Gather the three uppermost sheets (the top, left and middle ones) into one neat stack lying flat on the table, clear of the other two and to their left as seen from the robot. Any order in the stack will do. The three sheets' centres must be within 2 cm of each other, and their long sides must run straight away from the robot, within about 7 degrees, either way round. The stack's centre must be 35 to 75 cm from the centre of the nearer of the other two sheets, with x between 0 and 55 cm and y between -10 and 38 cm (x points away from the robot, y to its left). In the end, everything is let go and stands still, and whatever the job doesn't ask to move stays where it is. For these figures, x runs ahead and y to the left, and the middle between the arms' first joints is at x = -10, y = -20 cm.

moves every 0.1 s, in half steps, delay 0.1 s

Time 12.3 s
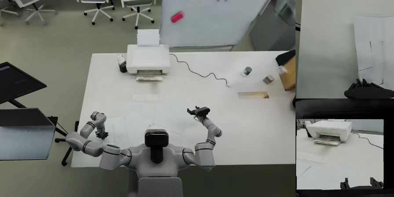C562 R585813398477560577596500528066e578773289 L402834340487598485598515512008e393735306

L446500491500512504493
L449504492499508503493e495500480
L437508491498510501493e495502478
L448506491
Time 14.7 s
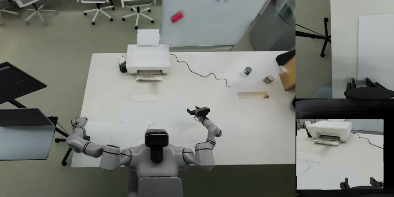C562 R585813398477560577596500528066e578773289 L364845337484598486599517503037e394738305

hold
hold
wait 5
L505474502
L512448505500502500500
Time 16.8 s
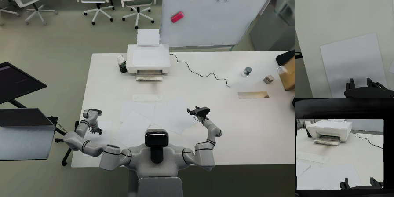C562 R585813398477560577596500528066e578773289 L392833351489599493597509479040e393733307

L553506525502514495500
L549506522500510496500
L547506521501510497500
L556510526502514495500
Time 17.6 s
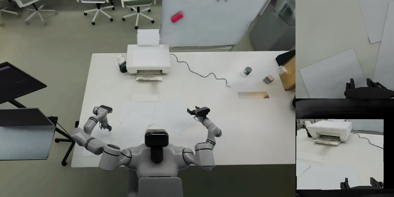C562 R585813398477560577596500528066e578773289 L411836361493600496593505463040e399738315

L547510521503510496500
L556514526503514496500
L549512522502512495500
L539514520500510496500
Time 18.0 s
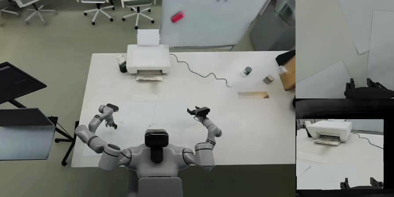C562 R585813398477560577596500528066e578773289 L421838366496600499589503455040e403740320

L541516519501510497500
L548516520503510496500
L526510511501506497500
L518510509
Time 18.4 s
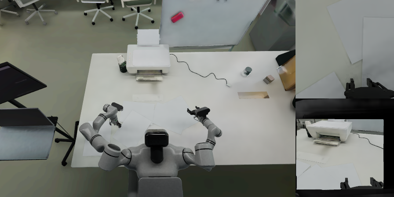C562 R585813398477560577596500528066e578773289 L429841369499600500586501450040e407743323

L520512508500502500500
L524514508
L517512507
L513508504500502500500
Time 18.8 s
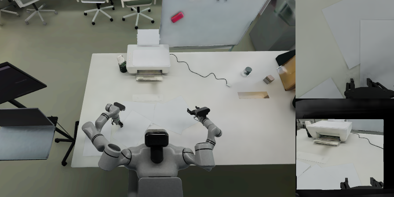C562 R585813398477560577596500528066e578773289 L432843371499600500586501448040e410744325

L512508505
L512508505499502498500
L512508505
L513506504e512512501
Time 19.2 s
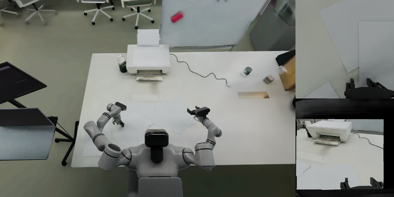C562 R585813398477560577596500528066e578773289 L434844372499600500585500447040e412745327

L508504503e508510498
L503504496
L498502496
hold
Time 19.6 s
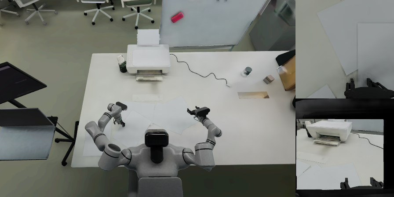C562 R585813398477560577596500528066e578773289 L436845373500600500585500447040e414746327

hold
L501506497500502500500
L502510495
L502510495
L503510496
L502510499
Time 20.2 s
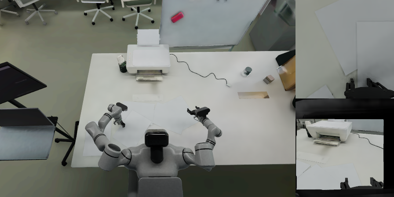C562 R585813398477560577596500528066e578773289 L436846372500600500584500447040e414747326

L500512500
L500512500
L500512500
L500500500
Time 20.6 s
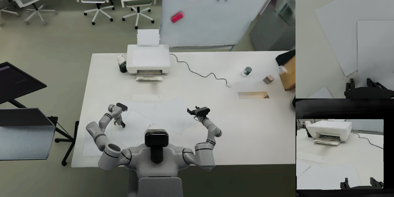C562 R585813398477560577596500528066e578773289 L436848372500600499585500447040e415747327

hold
L500500500
hold
L499500498500500500461
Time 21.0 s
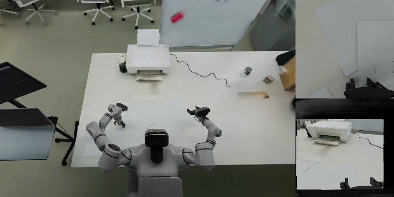C562 R585813398477560577596500528066e578773289 L436848372500600500584500446039e415748326

L499500498500500500461
L497500499500500500475
L498498501500500500493
L500500500500500500493
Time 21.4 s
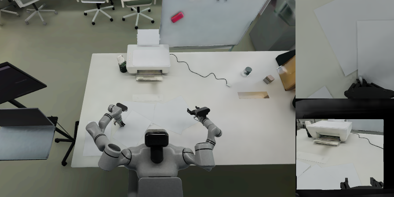C562 R585813398477560577596500528066e578773289 L436848372500600500584500446008e415747326

L500500500500500500493
L497478504
L494456505
L494466505
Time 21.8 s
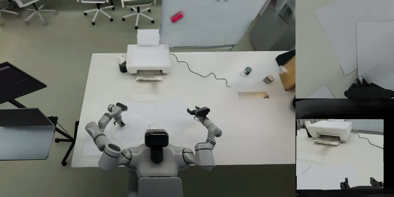C562 R585813398477560577596500528066e578773289 L436844372500600499584500446008e414746326

L495490503
hold
hold
hold
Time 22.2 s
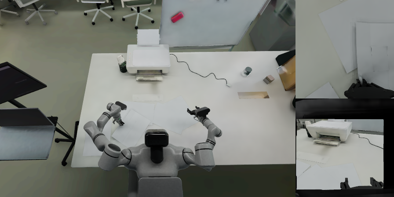C562 R585813398477560577596500528066e578773289 L435842373500600500585500447008e412745326

hold
L478490489501494502493
L454482476502486504493
L433482465503482505493
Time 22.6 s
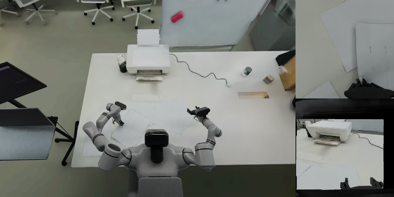C562 R585813398477560577596500528066e578773289 L433841371500600500586500449008e410744325

L431482461503480505493
L449488470502486504493
L449492470502488504493
L446490465502484504493
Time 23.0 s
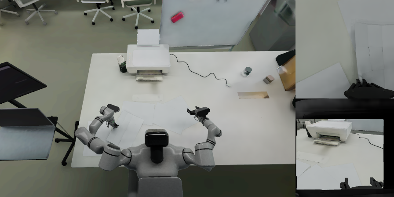C562 R585813398477560577596500528066e578773289 L422838365497600502591503459008e402742316

L452492471502486504493
L452496468502486504493
L445496463504484503493
L451498469502488504493
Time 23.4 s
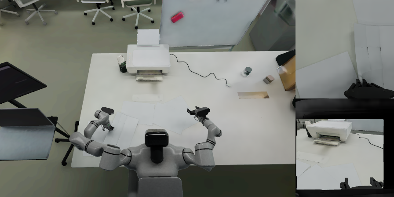C562 R585813398477560577596500528066e578773289 L412836357495600504595506470008e396740307

L451500469503486505493
L447500466505484504493
L452500468500488504493
L452500471502486504493e494500462
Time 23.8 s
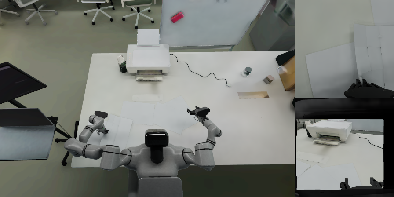C562 R585813398477560577596500528066e578773289 L402836351492600504597509479008e393739298

L443500468504482503493e493500454
L452502468500486504493
L453502474502488504493
L442502474504484503493
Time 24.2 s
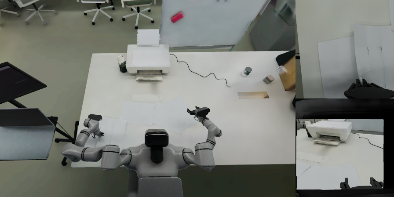C562 R585813398477560577596500528066e578773289 L394836347490599506599511488008e392738292

L448504473502486504493
L452508480502488504493
L441514481502484504493
L452510480501486502493
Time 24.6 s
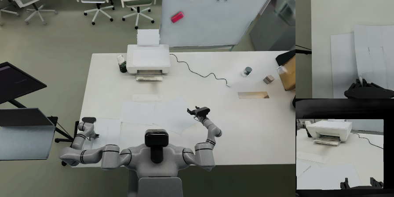C562 R585813398477560577596500528066e578773289 L383838342487599506599513498008e391737287

L458514488
L453518490
L456516489
L479510495
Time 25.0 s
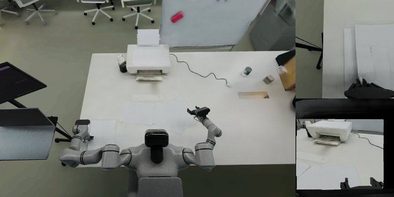C562 R585813398477560577596500528066e578773289 L373841339486599506599514501008e391737286

L484510499
L480510501
L479508499
L485508501
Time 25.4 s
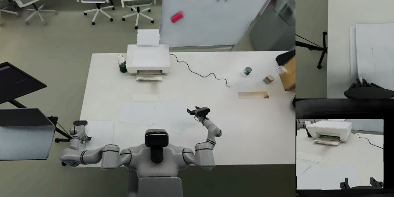C562 R585813398477560577596500528066e578773289 L368843338486599506599514502008e391738286

L487508502
L490506503
L490506503
L489506501
